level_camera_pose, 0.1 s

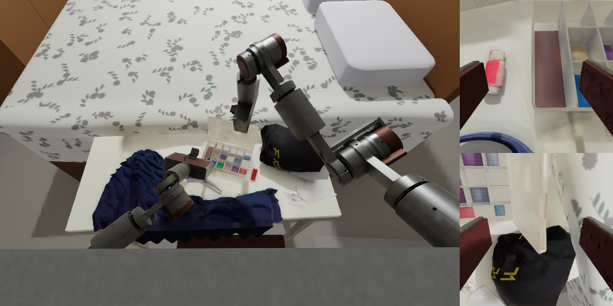R 58 632 505, 6 98 21, 28 -22 93, 66. L -125 771 435, 20 71 68, 96 0 -28, 63. Base. Head 0 60. Camera 827, 0 86 51, 100 0 0
R514658376506598521528478593066 L469693359520571568596500472063 B500500500 E500500

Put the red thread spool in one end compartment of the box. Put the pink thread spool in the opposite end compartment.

R515658373506598519528481594066 L469692358521572566594502467066 E500499
